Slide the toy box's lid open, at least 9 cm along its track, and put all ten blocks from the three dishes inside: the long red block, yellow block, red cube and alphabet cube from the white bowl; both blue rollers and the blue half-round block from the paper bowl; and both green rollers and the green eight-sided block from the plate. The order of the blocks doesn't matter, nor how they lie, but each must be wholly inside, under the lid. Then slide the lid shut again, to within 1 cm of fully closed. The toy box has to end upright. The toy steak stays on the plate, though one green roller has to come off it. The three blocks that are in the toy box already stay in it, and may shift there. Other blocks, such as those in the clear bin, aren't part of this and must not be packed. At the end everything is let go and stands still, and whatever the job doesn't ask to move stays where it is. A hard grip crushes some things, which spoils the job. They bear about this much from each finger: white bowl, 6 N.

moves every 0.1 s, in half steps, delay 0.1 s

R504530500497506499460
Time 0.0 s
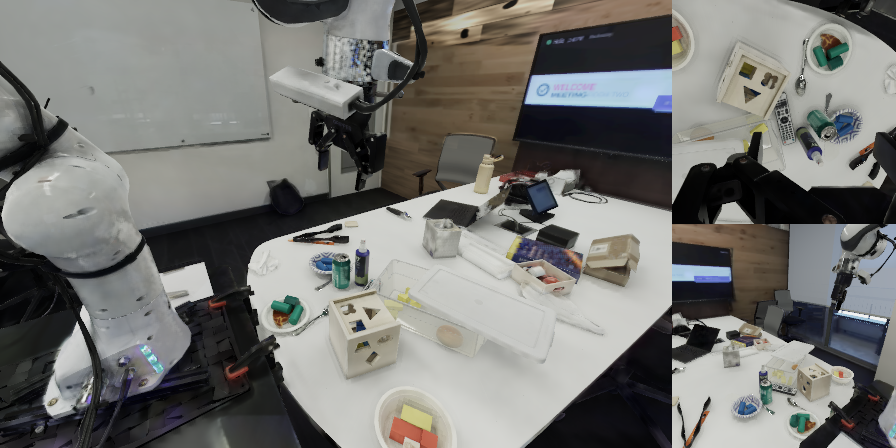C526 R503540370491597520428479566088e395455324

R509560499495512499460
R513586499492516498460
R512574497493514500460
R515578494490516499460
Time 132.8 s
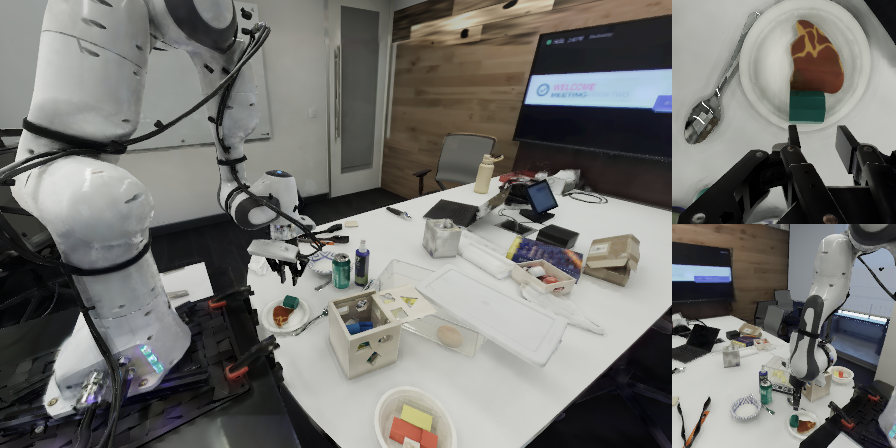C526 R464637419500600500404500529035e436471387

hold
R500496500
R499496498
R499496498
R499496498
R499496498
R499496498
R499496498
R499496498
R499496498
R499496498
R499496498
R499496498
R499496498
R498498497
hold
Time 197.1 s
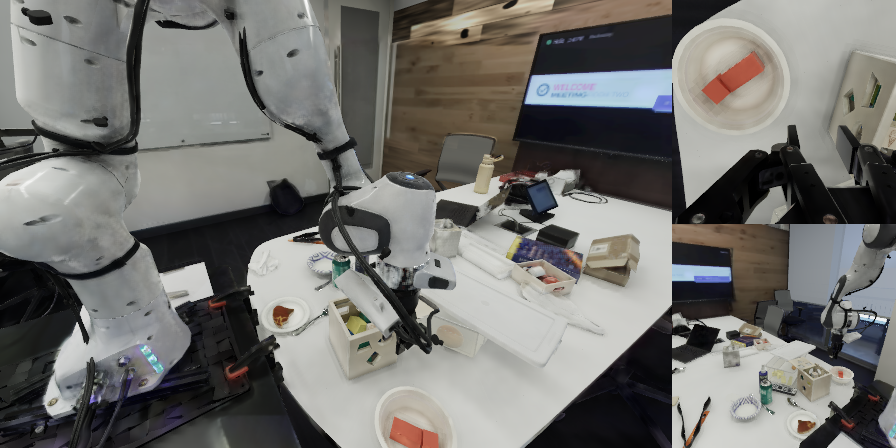C526 R531618346502600500454501589036e454467352

R516520468500556504500
R516524463499556505500
R516528460499556505500
R516536456499556505500
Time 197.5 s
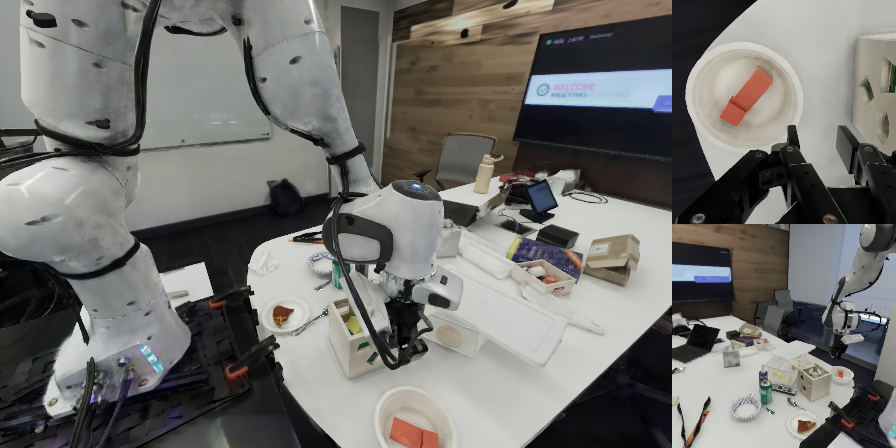C526 R532620341502600500479500598036e457469352

R517542453500558504500
R518548452499558503500
R520552451499558503500
R521554453499554503500
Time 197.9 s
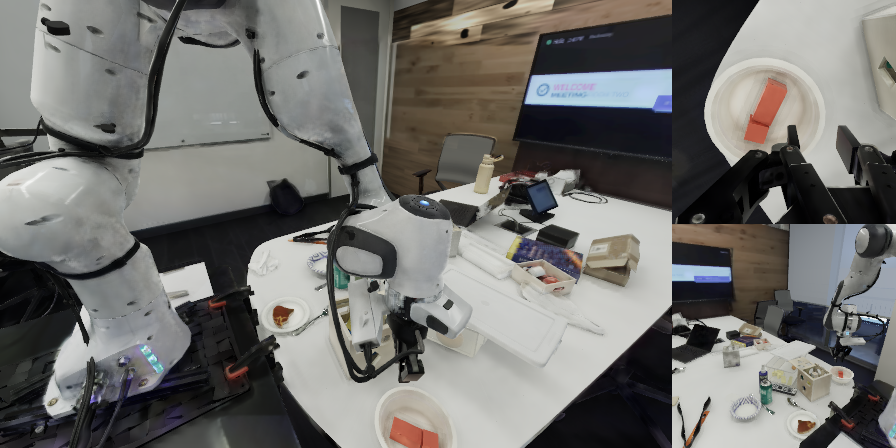C526 R533625335501600501506499600036e461472353

R520552456499548503500
R519548461498542501500
R515536470498530501500
R514532476498526501500
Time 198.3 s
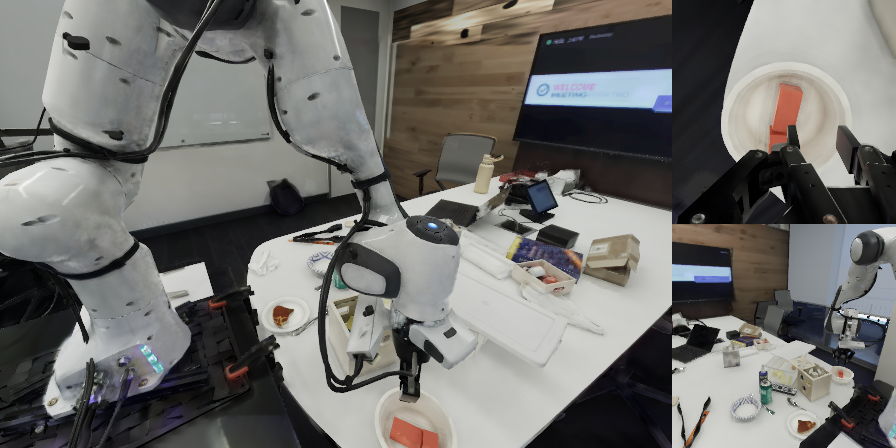C526 R535631330500600501526499596036e465476353

R514528480498522501500
R513526479498522501500
R513526479498522501500
R512526477498522501500
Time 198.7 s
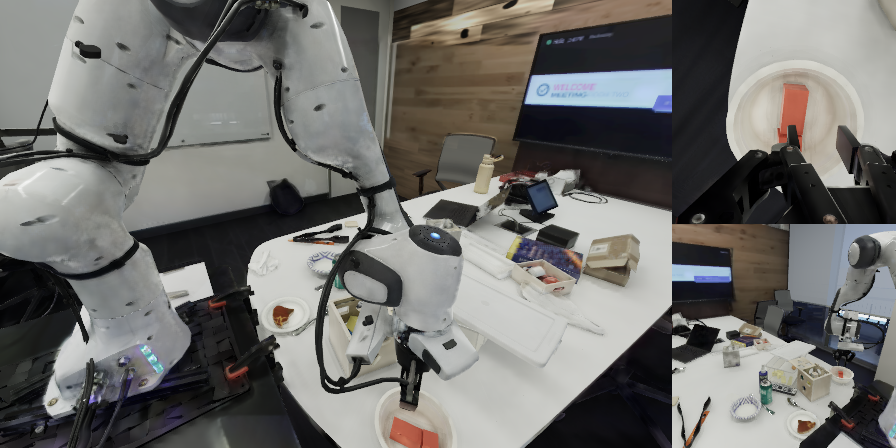C526 R535633329500600500535500594036e468479353

R511528475500522500500
R510524478500518500500
R509520483500512500500
R509516488500508500500
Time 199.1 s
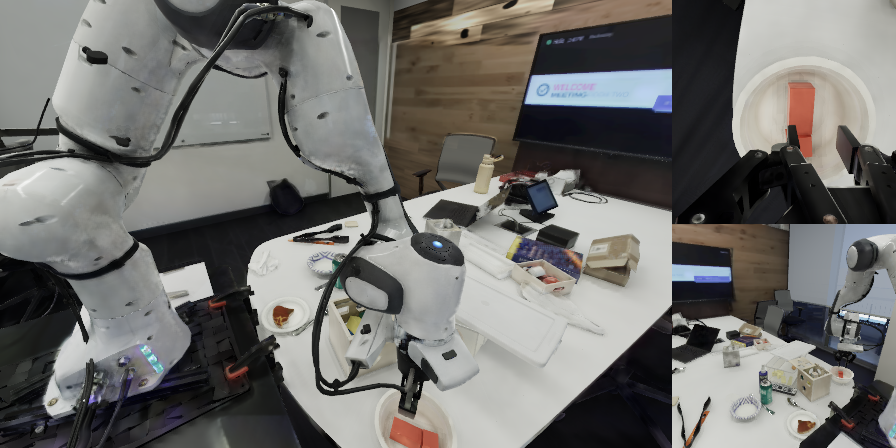C526 R536635327500600500541500591036e469480353

R509512492500506500500
R509510495
R508510493
R506510494
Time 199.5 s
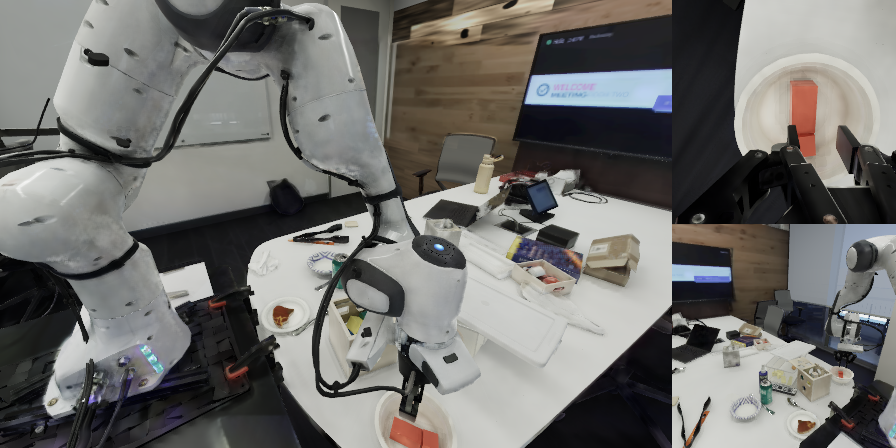C526 R536636326500600500543500590036e470481353

R502508496
R502506499
hold
hold
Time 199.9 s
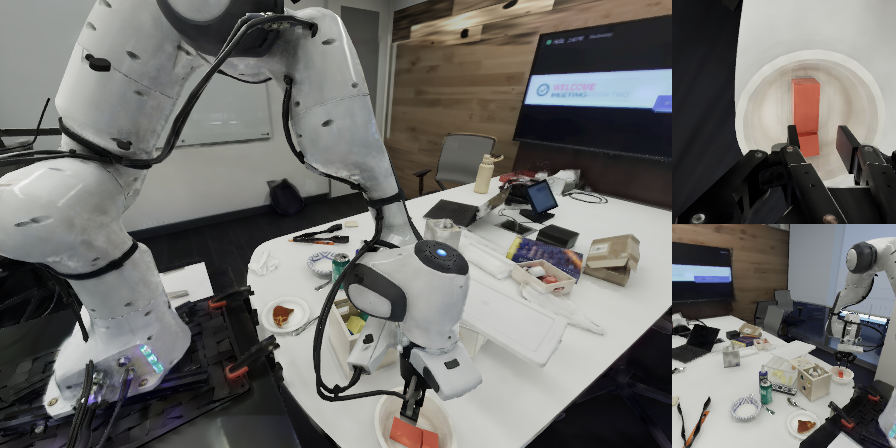C526 R537637325500600501544499590036e471482352

hold
hold
hold
hold
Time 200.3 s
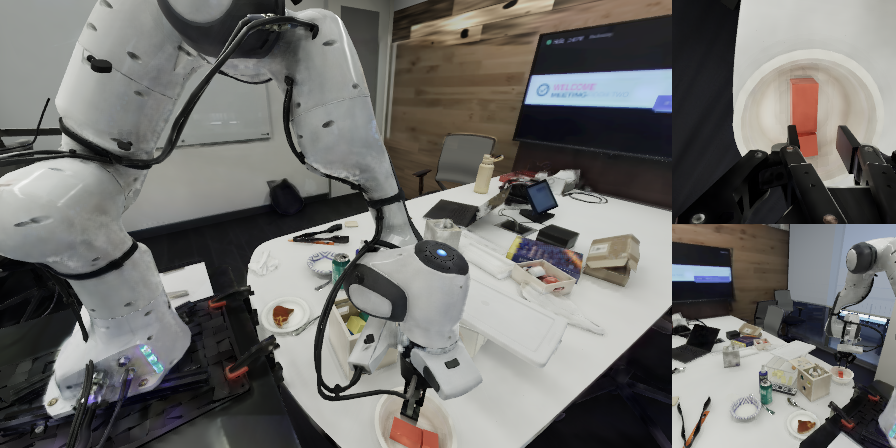C526 R537637326500600501544499590036e471482352

hold
hold
hold
hold
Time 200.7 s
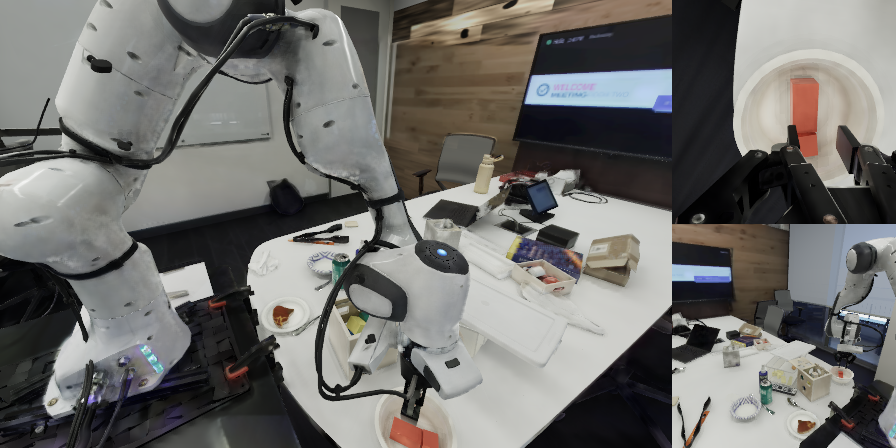C526 R537637326500600500544500590036e471483352

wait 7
R502526499500496500507
R506552499500494500507
R509558499500492500500
R509572499500492500500
R512574500500492500500
